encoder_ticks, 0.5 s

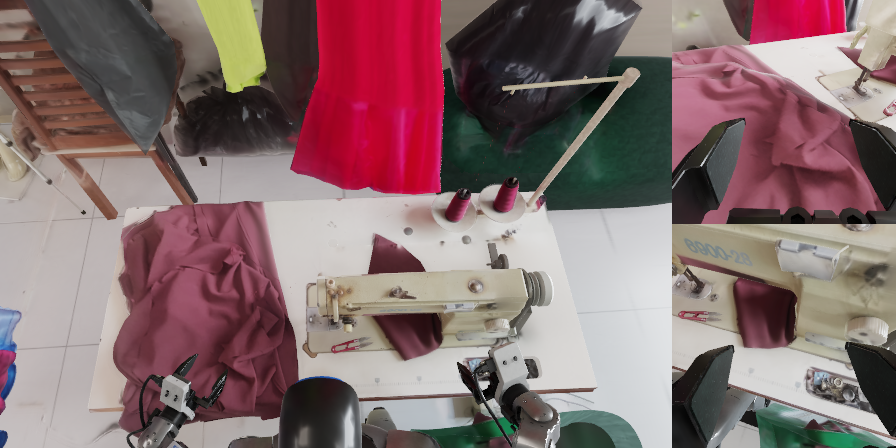R joints 41 -60 -92 -32 69 74 51, 159 -291 229, 70 29 -65, 32 -94 -6, 76. L joints 12 21 68 -38 -21 47 -77, 179 255 142, 85 -46 -27, -46 -89 7, 73. Camera 19 -19 1122, 44 -1 -90, -4 -100 -1
2520,1362,1000,1688,2831,2888,2625,76,2186,2291,2817,1613,1807,2579,1172,73

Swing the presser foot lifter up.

2542,1370,1065,1701,2767,2843,2629,69,2165,2338,2707,1638,1785,2533,1220,61
